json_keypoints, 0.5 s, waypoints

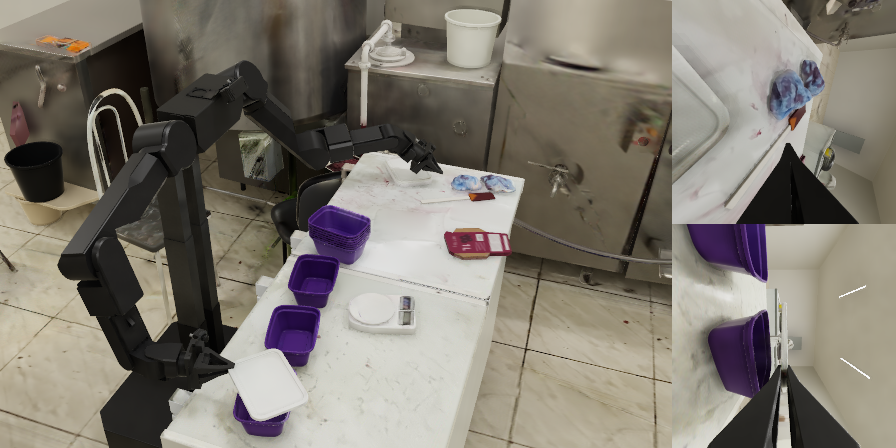R 325 -523 110, 96 28 -1, 1 1 100, 6. L 546 573 71, 79 15 -59, 58 11 81, 0. Camera 934 -1451 1240, -29 77 -56, 93 36 0
{"right": {"points": [210.1, -557.0, 111.4, 325.1, -523.6, 96.7, 325.5, -523.4, 123.0]}, "left": {"points": [451.4, 554.3, 141.7, 552.2, 573.8, 78.8, 540.5, 571.6, 62.7]}}

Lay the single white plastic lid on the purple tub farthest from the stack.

{"right": {"points": [212.2, -562.4, 81.6, 327.4, -529.3, 70.2, 327.6, -529.2, 90.2]}, "left": {"points": [437.1, 561.0, 116.5, 537.8, 579.8, 53.2, 526.1, 577.7, 37.2]}}
